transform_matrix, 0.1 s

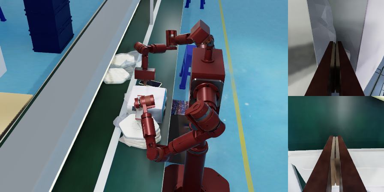R 388 -394 42, 0 -2 -100, -100 1 0, 0. L 353 -24 99, 1 -71 -71, 0 -71 71, 0. Camera 122 1552 1300, 11 -82 -56, -99 -14 0
right matrix: -0.008 -1.000 0.000 0.388 -1.000 0.008 -0.016 -0.394 0.016 0.000 -1.000 0.042; gripper: 0.000
left matrix: 1.000 0.004 0.009 0.353 0.009 -0.709 -0.706 -0.024 0.003 0.706 -0.709 0.099; gripper: 0.000

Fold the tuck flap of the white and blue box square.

right matrix: 0.000 -1.000 0.005 0.388 -1.000 0.000 0.001 -0.389 -0.001 -0.005 -1.000 0.052
